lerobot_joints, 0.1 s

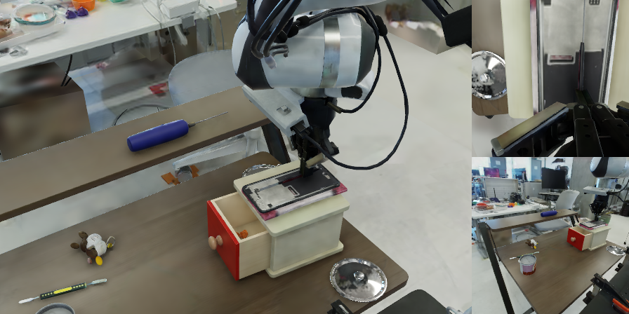R joints -5 36 -17 -108 16 142 62, 588 -224 147, 0 1 -100, 100 -4 0, 2. Camera 23 259 732, 68 -41 -60, -51 -86 0
{"j1.pos": -4.7, "j2.pos": 36.1, "j3.pos": -17.0, "j4.pos": -108.2, "j5.pos": 15.5, "j6.pos": 142.3, "j7.pos": 62.3, "grip.pos": 3}

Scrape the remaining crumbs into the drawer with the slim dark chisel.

{"j1.pos": -4.2, "j2.pos": 35.4, "j3.pos": -17.3, "j4.pos": -110.2, "j5.pos": 15.8, "j6.pos": 143.6, "j7.pos": 63.3, "grip.pos": 0}
